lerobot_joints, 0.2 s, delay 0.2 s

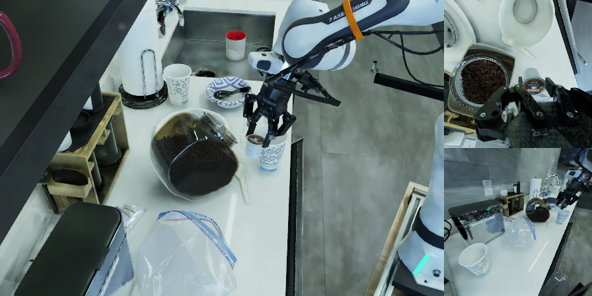R joints 27 -17 -31 -147 22 136 -97, 455 46 168, 12 40 -91, -98 21 -4, 49. Camera 76 858 915, 38 -65 -66, -86 -51 0
{"j1.pos": 27.2, "j2.pos": -17.2, "j3.pos": -30.7, "j4.pos": -146.8, "j5.pos": 22.2, "j6.pos": 136.2, "j7.pos": -97.1, "grip.pos": 55}

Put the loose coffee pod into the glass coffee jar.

{"j1.pos": 28.1, "j2.pos": -9.9, "j3.pos": -35.1, "j4.pos": -137.8, "j5.pos": 32.0, "j6.pos": 133.7, "j7.pos": -99.3, "grip.pos": 10}
